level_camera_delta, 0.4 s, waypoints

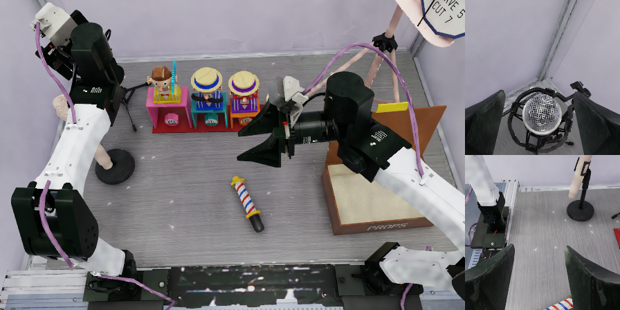R -1 597 358, -100 9 -3, -2 3 100, 51. L -395 581 617, -75 0 66, 64 -25 73, 69. Camera 957, -3 87 49, 100 4 0

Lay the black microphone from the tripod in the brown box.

R506468494511497509501 L500504501499501500501
